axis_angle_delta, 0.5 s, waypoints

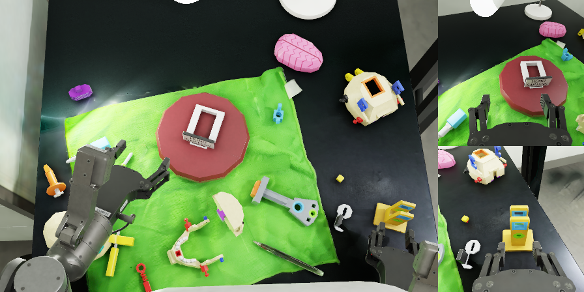R 215 -277 44, 83 -26 -50, -29 -96 0, 40. L 342 136 110, 81 -40 -42, -42 -91 6, 72. Camera 105 19 891, 30 -1 -95, -3 -100 0

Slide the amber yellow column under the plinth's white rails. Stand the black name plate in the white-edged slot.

right position: 0.2 -0.1 -0.2; rotation: -0.29 0.21 -0.94 0.1; gripper: 3.9
left position: 2.0 -8.0 -4.9; rotation: 0.62 0.34 0.71 8.5
